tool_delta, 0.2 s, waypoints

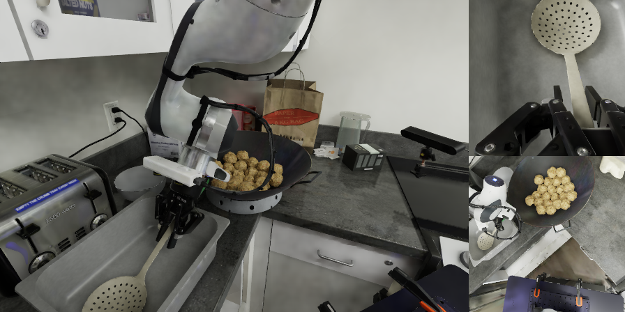R -154 417 382, -33 79 -51, -85 -1 53, 32. Camera 492, 0 46 89, 100 -1 0

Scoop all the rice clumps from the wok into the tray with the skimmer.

R498504498500501498468
